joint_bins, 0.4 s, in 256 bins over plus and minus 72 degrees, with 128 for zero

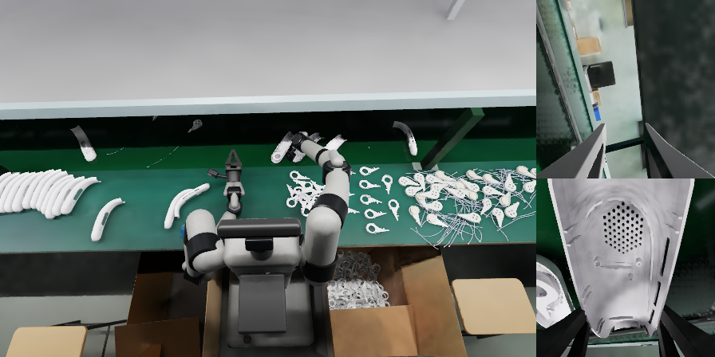R joints -59 16 -77 -50 -48 6 -58, 598 -207 37, 35 -41 -85, 75 66 -1, 50. L joints 23 24 -23 -121 86 -29 -11, 490 140 140, 97 4 22, -21 -13 97, 29. Camera -189 -28 1194, 46 1 -89, -1 -100 -2

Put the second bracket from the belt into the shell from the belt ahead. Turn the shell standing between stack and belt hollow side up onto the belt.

128 129 128 127 127 129 128 185 128 128 128 128 128 128 128 85
